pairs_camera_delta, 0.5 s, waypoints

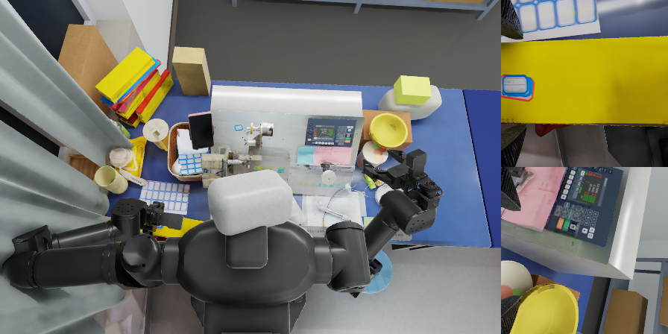R 437 -44 1158, -31 -53 79, 93 -35 13, 92. L -351 223 1266, 0 32 95, -17 94 -31, 92. Camera 1297, 0 -32 -95

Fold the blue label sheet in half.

L: position x=+15 y=-30 z=-36 rotation rx=+1.9 ry=-1.7 rz=-14.2 grip=-13
